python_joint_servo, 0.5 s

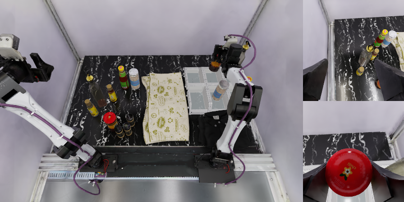R joints -10 114 87 8 -8 -3, 588 -386 201, 95 -2 -31, -2 -100 0, 66. L joints 55 82 127 -78 57 28, 249 439 475, 95 -9 -30, -9 -100 1, 86. Camera -189 13 951, 51 1 -86, 0 -100 -1
right.servo_j([-0.174, 1.991, 1.525, 0.141, -0.146, -0.049])
right.gripper.move(0.066)
left.servo_j([0.959, 1.430, 2.220, -1.358, 0.990, 0.484])
left.gripper.move(0.086)

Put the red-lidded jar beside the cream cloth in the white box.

right.servo_j([-0.185, 2.026, 1.465, 0.209, -0.162, -0.060])
right.gripper.move(0.025)
